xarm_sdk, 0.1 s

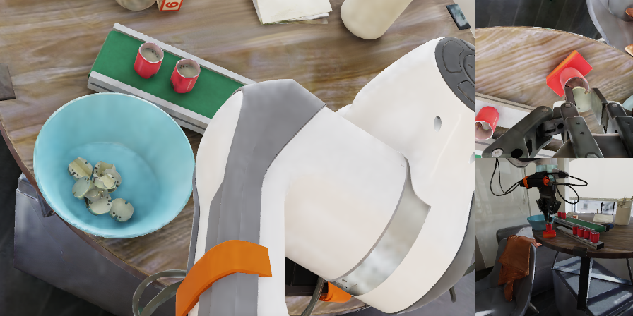R 500 -257 90, 2 7 -100, 8 99 7, 25. Camera 298 0 711, 40 -34 -85, -14 -94 31
arm.set_servo_cartesian([500.3, -257.4, 89.9, 175.9, 0.6, 175.5])
arm.set_gripper_position(239)

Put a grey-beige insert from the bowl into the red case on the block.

arm.set_servo_cartesian([493.5, -257.2, 92.1, 176.4, 1.3, 176.3])
arm.set_gripper_position(0)
